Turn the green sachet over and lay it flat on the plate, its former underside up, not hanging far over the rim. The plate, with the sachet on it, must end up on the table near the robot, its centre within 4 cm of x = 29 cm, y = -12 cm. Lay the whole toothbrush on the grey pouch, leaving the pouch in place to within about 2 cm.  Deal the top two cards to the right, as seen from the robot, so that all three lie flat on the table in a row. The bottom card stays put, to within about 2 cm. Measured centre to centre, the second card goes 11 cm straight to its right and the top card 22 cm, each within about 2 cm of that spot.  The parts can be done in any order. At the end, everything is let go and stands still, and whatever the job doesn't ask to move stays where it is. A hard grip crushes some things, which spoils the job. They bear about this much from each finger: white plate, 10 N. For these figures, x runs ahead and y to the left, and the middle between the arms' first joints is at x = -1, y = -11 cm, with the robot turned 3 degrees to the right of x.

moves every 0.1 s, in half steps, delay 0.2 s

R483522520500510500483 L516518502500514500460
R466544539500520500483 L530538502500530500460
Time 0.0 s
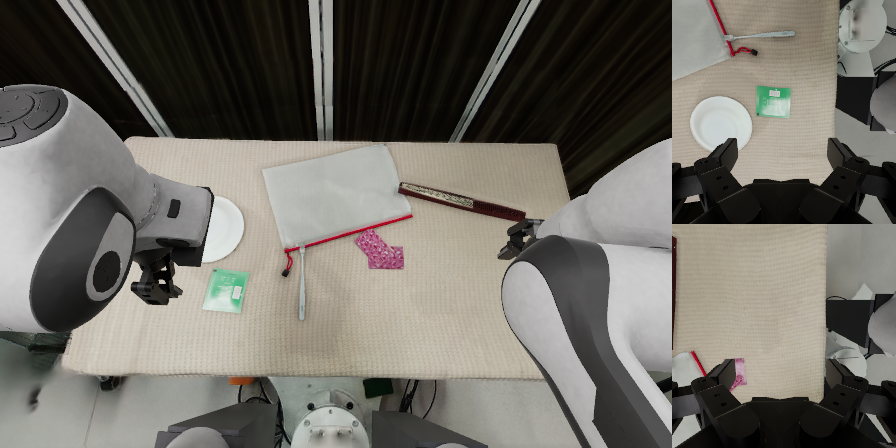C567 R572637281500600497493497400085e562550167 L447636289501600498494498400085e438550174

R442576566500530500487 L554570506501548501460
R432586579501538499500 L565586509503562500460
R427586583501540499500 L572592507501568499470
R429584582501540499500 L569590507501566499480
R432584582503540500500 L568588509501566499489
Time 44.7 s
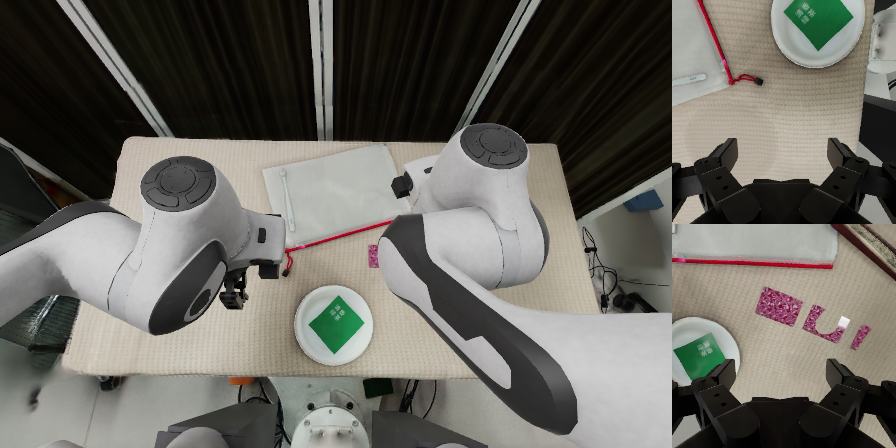C567 R544662304500600499594500533085e563542202 L465662293500600500498500400085e425545195

done
